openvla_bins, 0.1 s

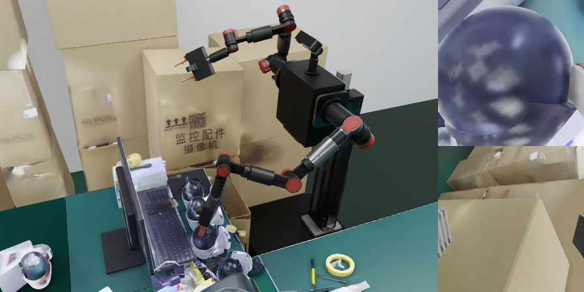R -187 -358 1933, -86 30 42, -41 -89 -20, 70. L -59 330 1604, -26 82 51, 29 -44 85, 70. Camera 1335, 0 -83 -56

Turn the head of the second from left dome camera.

130 152 126 119 125 119 229 128 128 128 128 106 117 255
